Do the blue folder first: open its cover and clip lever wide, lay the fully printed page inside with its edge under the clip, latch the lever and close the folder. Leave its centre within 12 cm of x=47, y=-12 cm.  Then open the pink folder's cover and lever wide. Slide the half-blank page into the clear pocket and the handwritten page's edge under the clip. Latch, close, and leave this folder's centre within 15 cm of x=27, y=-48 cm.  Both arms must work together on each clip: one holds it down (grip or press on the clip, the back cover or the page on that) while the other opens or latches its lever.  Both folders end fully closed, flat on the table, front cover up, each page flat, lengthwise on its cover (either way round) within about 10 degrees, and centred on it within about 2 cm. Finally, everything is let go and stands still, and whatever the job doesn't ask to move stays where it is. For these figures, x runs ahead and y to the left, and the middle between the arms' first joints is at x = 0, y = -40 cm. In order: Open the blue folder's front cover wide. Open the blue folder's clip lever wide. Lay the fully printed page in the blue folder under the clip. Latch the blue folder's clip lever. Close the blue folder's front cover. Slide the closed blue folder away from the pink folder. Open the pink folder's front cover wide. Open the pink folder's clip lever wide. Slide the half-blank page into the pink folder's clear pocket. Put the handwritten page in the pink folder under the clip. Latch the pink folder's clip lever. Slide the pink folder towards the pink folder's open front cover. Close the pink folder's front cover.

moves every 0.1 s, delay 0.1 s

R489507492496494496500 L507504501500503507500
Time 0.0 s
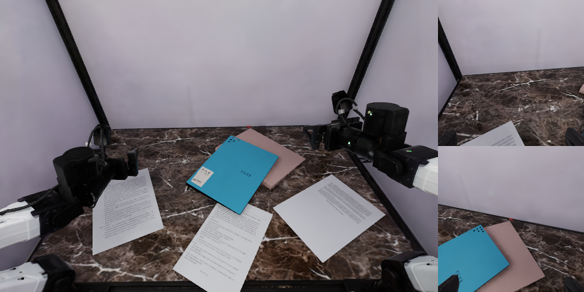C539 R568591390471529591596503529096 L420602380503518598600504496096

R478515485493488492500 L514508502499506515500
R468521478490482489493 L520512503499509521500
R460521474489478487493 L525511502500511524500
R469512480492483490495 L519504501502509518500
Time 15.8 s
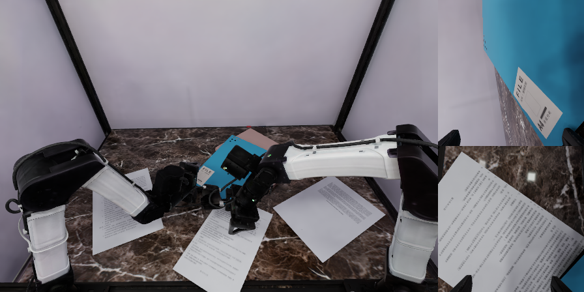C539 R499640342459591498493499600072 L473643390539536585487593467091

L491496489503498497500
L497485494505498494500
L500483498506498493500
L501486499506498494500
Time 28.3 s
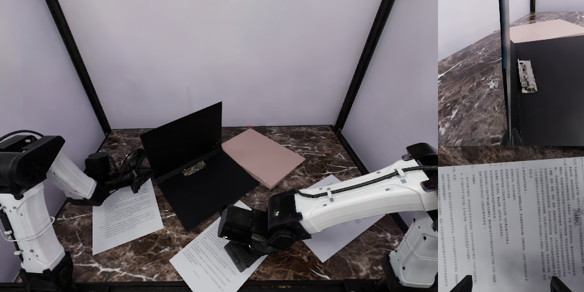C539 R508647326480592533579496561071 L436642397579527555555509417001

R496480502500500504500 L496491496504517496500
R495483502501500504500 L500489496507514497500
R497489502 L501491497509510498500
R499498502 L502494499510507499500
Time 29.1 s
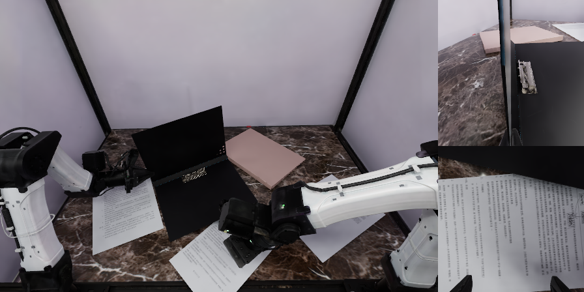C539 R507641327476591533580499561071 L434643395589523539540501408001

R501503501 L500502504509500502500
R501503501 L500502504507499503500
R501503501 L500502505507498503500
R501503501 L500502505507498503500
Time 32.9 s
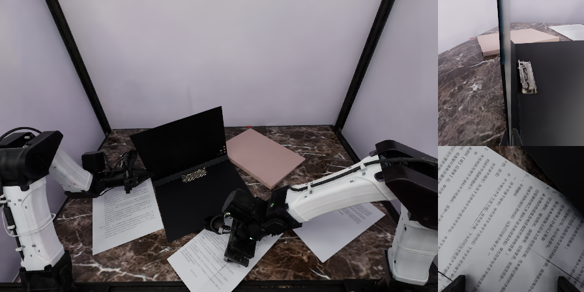C539 R499658333459590515530498595084 L434643395590521538538503408001

R517513486496522496500 L500502505506498503500
R519513485496522496500 L500502505506498503500
R520513485495522496500 L500502505506498503500
R521513484495522496500 L500502505506497503500
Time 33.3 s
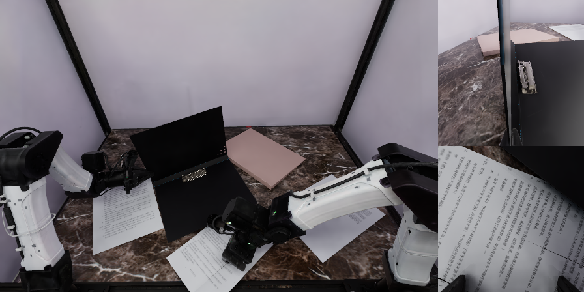C539 R501658332461589524548498587084 L434643395590521538538503408001

R521513484495522495500 L500502505506497503500
R522513483494522495500 L500502505506497503500
R524513483494522495500 L500502505506498503500
R524513483494522495500 L500502505506498503500
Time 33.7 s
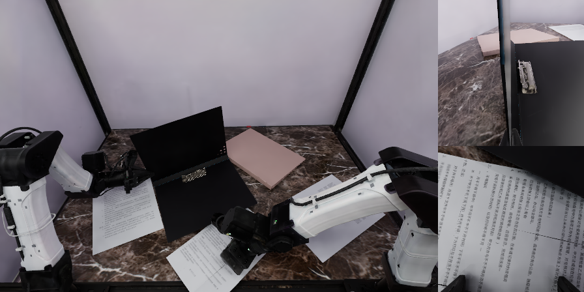C539 R502658331465588532565498576084 L434643395590521538538503408001

R526514483493522494500 L501502505506498503500
R524513485493516494500 L500501502506497503500
R522513487493511493500 L500500500506497503500
R518508488493506493500 L500499497506498503500
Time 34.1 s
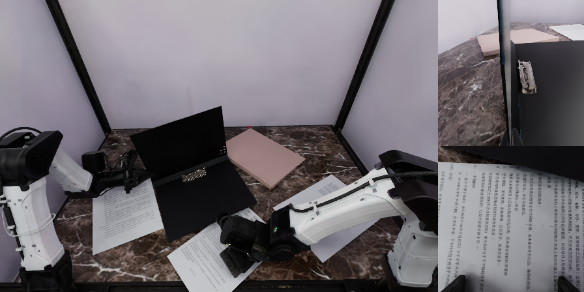C539 R503658330469587537577500564084 L434643395590521538538503408001

R515503488494504493500 L500498496506498503500
R513498489494502492500 L500498496506498504500
R510493490494502493500 L499498497505497506500
R508483490495501494500 L499499499504497507500
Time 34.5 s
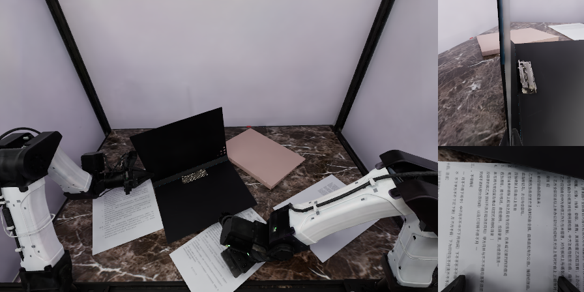C539 R505658329473589537579499561084 L434643394590521538538503408001

R505474491495501497500 L500500500504497507500
R501468492496500499500 L500500501504498506500
R498470492496500502500 L500499503506498506500
R497469492497500503500 L500499504506498505500
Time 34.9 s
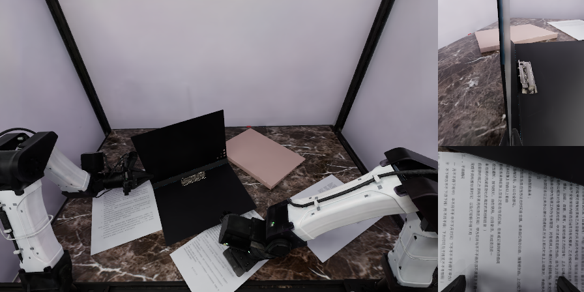C539 R508655329480591535579494561084 L433643392589524537538503408001

R497471492497500504500 L500499504506498505500
R496472493497500504500 L500499505505498505500
R495472493497500504500 L500499505505498505500
R494472493497500505500 L500499505505498505500
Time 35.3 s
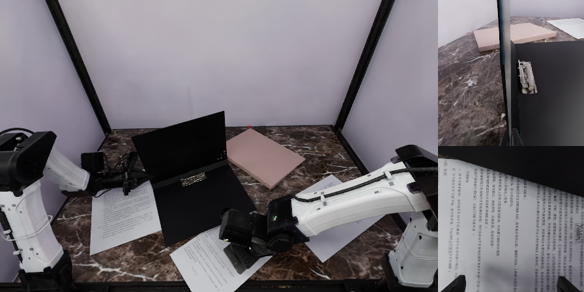C539 R509651329480592535579494561084 L433643392590525537537502407001

R494473493497500504500 L500499505506497506500
R495474493497500505500 L500499505506497506500
R495474493497500505500 L500499506506497506500
R495477493497500505500 L500499506507497505500
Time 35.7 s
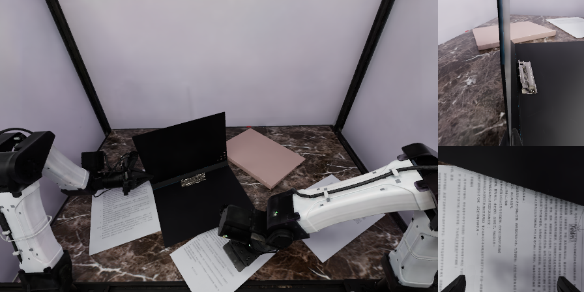C539 R508648329481592535579493561084 L433643392589527536537502407001

R495479493497500505500 L500499507507497505500
R494481493497500505500 L500499507507497505500
R494483493497500505500 L500499507507497505500
R494483493497500505500 L500499507507497505500
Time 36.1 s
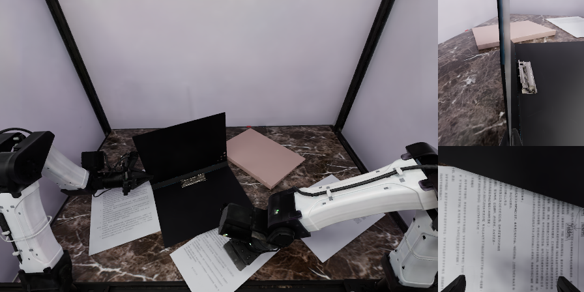C539 R509647329481592535579493561084 L433643392589527536537501407001

R493482493497500506500 L500499507507497505500
R493484494498500505500 L501499507507497505500
R496489495499500504500 L500499507507497505500
R498497497 L500499507507497505500
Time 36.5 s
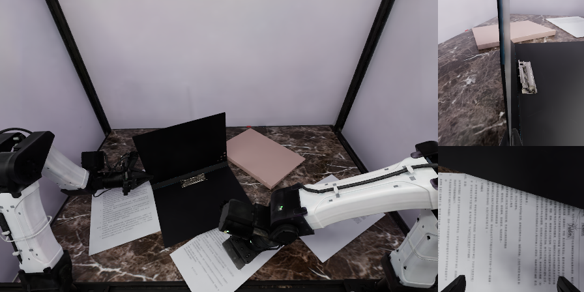C539 R507643328477591534579498561084 L433643392589527536537501407001

R501503498 L500499507507497505500
R502504500 L500499507507497505500
R502504500 L500499507507497505500
R502504500 L500499507507497505500
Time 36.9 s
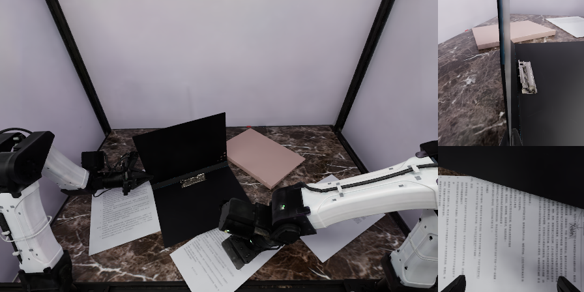C539 R507642327476591533580499561084 L433643392589527536537501407001

R502504501 L501499507507497505500
R502504500 L500499507507497505500
R501504500 L500499507507497505500
R502504500 L500499507507497505500
R502503500 L500499507507497505500
R502503501 L500499507507497505500
R501503501 L500499507507497505500
R501503501 L500499507507497505500
R501502501 L500499507507497505500
R500502501 L500499507507497505500
L500499507507497505500
L500499507507497504500
L500499507507497504500
L500499520507498504500
L499498532507499504500
L499498544508500504500
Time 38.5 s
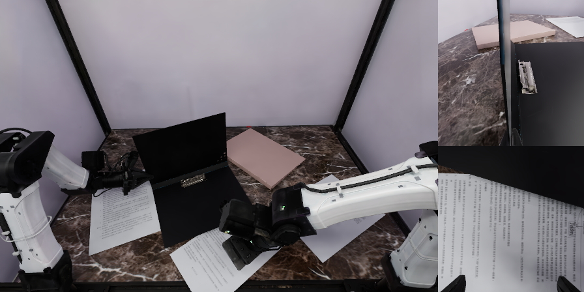C539 R507642327476591533580499561084 L434643392590527535536500407001

L497498552510500506500
L496497555513500507500
L496497555514500507500
L498497554515500507500
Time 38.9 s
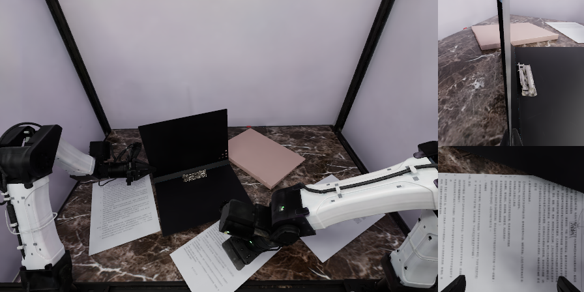C539 R507643327476591533580499561084 L434643403592527529532493405001

L500497552516499508500
L505497550516499508500
L510497549517500508500
L517497548517500508500
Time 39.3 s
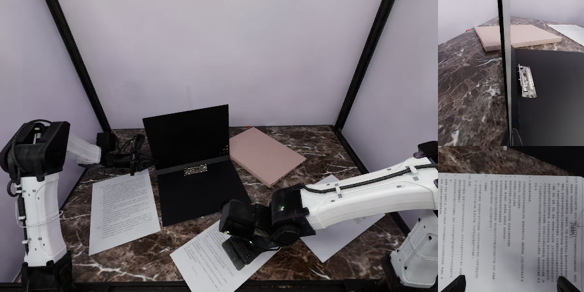C539 R507643327476591533580499561084 L435643413593526525528491404001

L522498547518501508500
R510498511500500501480 L522498542518500508500
R521498522501500502480 L521498539517500508500
R531497530502500503487 L520498536517499508500
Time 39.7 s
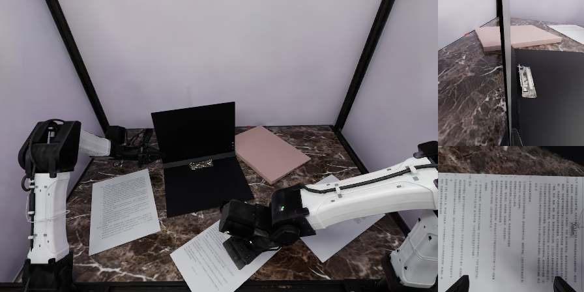C539 R508643328477591533579498561071 L440643421595526520523493403001

R524492523501500504500 L514498531516498507500
R518485521502498507482 L514498530516498507500
R516486521502496508482 L516498531516498507500
R524491524501496507489 L518498534517499507500
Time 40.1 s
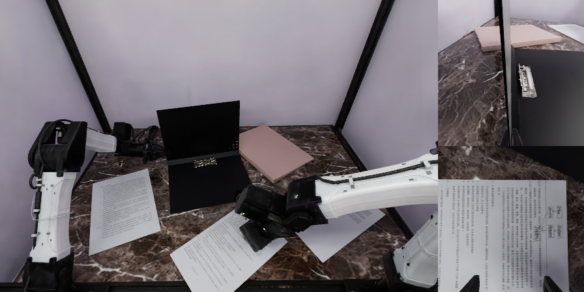C539 R517644336478590537581496559053 L444643425595526518520492402001

R521491521501497506500 L517499531517499506500
R513489516502496506493 L515499529517498506500
R508491511502495506493 L513499527517498506500
R509493510501496505495 L512499527517498506500
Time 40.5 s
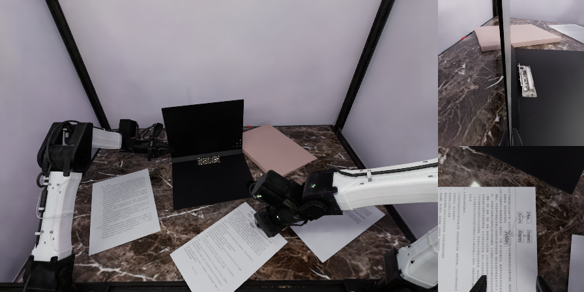C539 R525643344476589539581497558043 L447643428595526516518493402001

R510493511501497505500 L513499526517498506500
R507492509501497505500 L512499525517498506500
R504492506501497505500 L511499523517497506500
R504493505501497505500 L511499523518497506500
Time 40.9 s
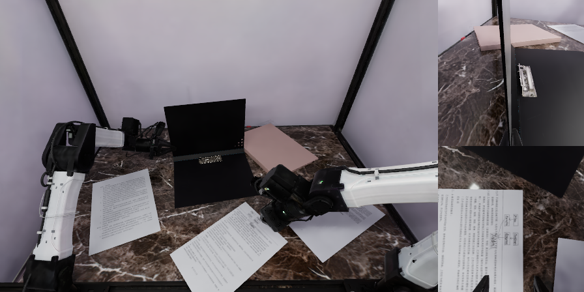C539 R529642348475588540581496559040 L449643430595527514517492402001

R503493504501497505500 L510499523518497505500
R504493504501498505500 L511499524518497505500
R503493504501498505500 L512499524518498505500
R501493502500498505500 L510499523517497505500
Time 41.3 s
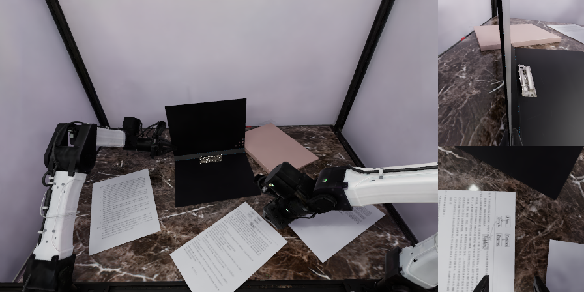C539 R531642350474587542580495560040 L450643431595527514516492402001

R499494500500498505500 L509499521517497505500
R497494498499498505500 L508499520517497505500
R497494498499498505500 L508500520517497505500
R497493498499498505500 L508499520517497505500
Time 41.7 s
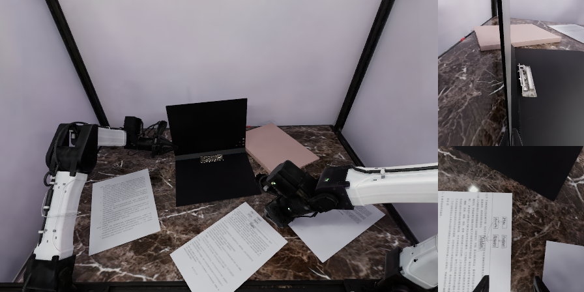C539 R531642351474587542580495560040 L450643432595527513516492402001

R497493498500499505500 L508499520517497505500
R498494498500499504500 L508499520518497505500
R498497499 L507499520518497505500
L508499520518497505500
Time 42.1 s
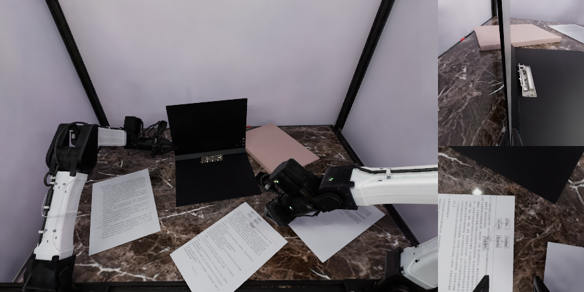C539 R531640350470586542579498561040 L451643432595527513516492402001

L507499520517497505500
L507499520517497505500
L508499520517497505500
L508499520518497505500
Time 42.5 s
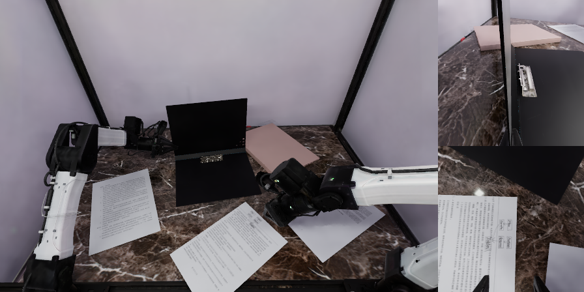C539 R530640350469586541579499561040 L451643432595527513516492402001

L507499520518497505500
R501516499 L512499521518497505500
R501527498 L516499521518497505500
R502529497500501499500 L516499521517497505500
R499527499 L519499522517497505500
R496521501501502501500 L519500522517497505500
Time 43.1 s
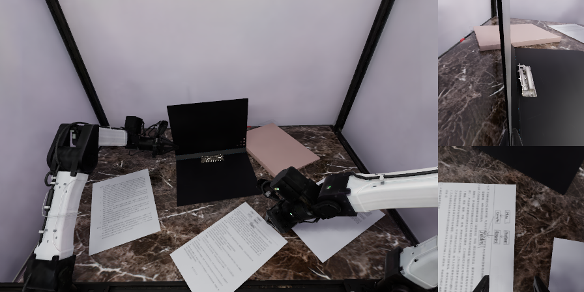C539 R532647349471587540579499561040 L452643432595527513516493401001

R495518502502502502500 L519500521517496505500
R496514501 L517500521516496505500
R496511502 L517500520516496505500
R496509502501502501500 L517500521516496505500
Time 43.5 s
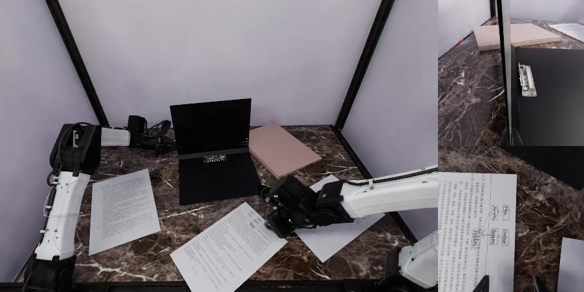C539 R532653349470587540579499561040 L454643433595527513515494401001

R497511501 L517500521516496504500
R499512500 L517500521516496504500
R499512500 L515500520515496504500
R498511500 L513500520515496504500
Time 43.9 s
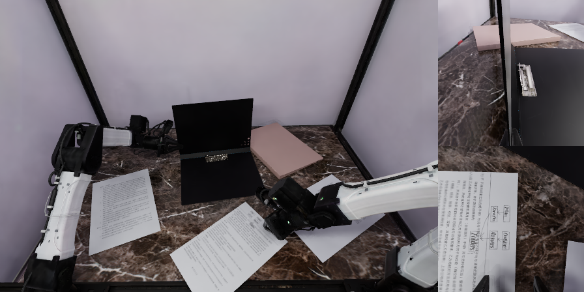C539 R532656349470586541579499561040 L456643433595527513515494401001

R498511500 L512500519515496504500
R499509500 L511500519516496504500
R499505500 L510500519516496504500
R499503500501502500486 L510500519516496504500
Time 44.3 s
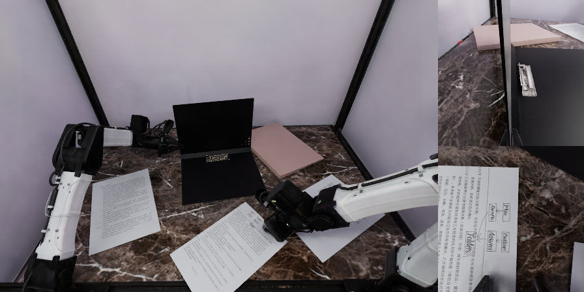C539 R532658349470586541579499561040 L457643433595527513515494401001

R499503500500502500486 L510500519516496504500
R500503499500502500491 L510500519516496504500
R500503499 L510500519516496504500
R501503499 L510500519516496504500
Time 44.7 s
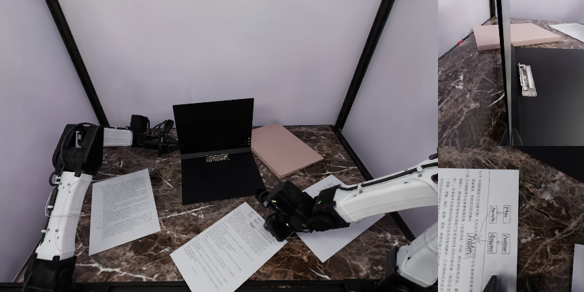C539 R531658350469586541580500561027 L457643433595527513515494401001

R501503499 L510500519516496504500
R501502499500501499487 L510500519516496504500
R501502499500501499487 L510500519516496504500
R502502499500500498491 L510500519516496504500
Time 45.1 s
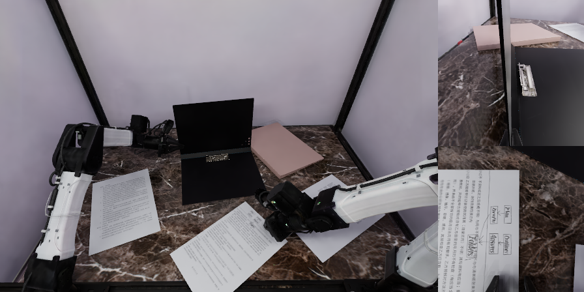C539 R531658350469585542580500559018 L457643433595527513515494401001

R502503498 L510500519516496504500
R502502498 L510500519516496504500
R502502498 L510500519516496504500
R502502498499500499486 L510500519516496504500
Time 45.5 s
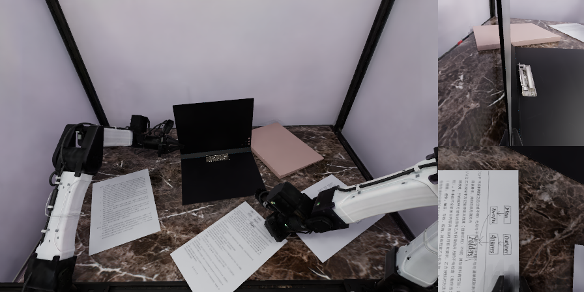C539 R531658350470585543581499559014 L457643433595527513515494401001

R502502498499499499486 L510500519516496504500
R501502497498499499492 L510500519516496504500
R501502497498499499492 L510500519516496504500
R501502497498499500492 L510500519516496504500
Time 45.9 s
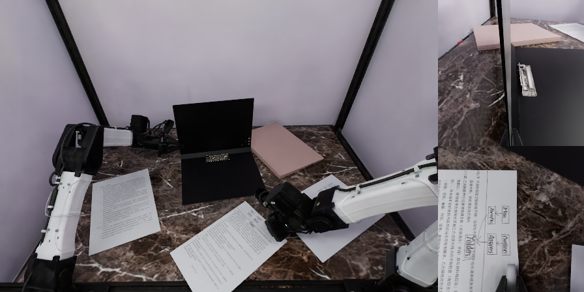C539 R531658350470585543581498559009 L457643433595527513515494401001

R501502497 L510500519516496504500
R501502497 L510500519515496504500
R501502497 L510500519516496504500
R501502498 L510500519516496504500
R501502498 L510500519516496504500
R501501498 L510500519516496504500
R501501498 L510500519516496504500
R501501498 L510500519516496504500
R501501498 L510500519516496504500
R501501498 L510500519516496504500
R502498497 L510500519516496504500
R503494495499501499492 L510500519516496504500
R505491492499504499492 L510500519516496504500
R507488490500506500492 L510500519516496504500
R511488483500513500492 L510500519516496504500
R516489479502519500492 L510500519516496504500
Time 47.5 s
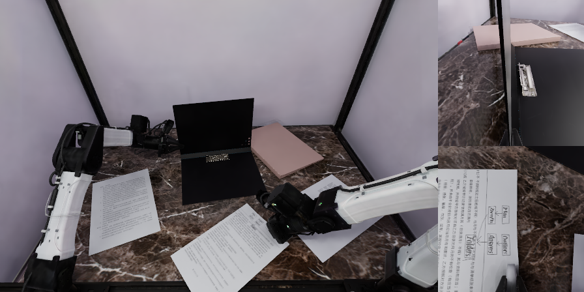C539 R532658347472587541582500558009 L457643433595527513515494401001

R518489478503524501492 L510500519516496504500
R521490480505528501492 L510500519516496504500
R521491482506529502492 L510500519515496504500
R520492483507530502492 L510500519516496504500
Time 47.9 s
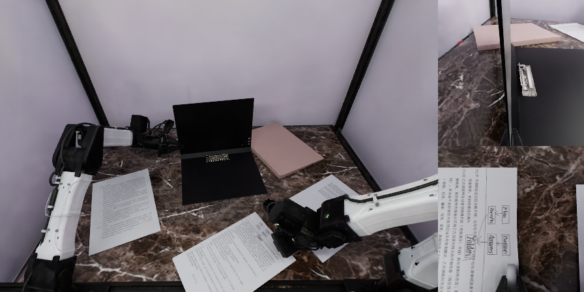C539 R536657336479589541589499546009 L457643433595527513515494401001

R519494484507530502492 L506499508515496504500
R519495484506530502492 L501498497514497504500
R517495484506529502492 L497498486513497504500
R516496483506529502492 L494497479511498503500
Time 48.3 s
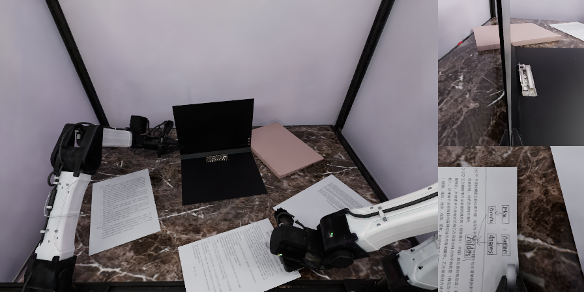C539 R540657328489588546596499526009 L456643431595527513515496401001

R512496489505522501514 L490497478510498503500
R500500500500500500510 L500500500500500500500
R500500500500500500508 L500500500500500500500
R494498501500498502500 L504499515
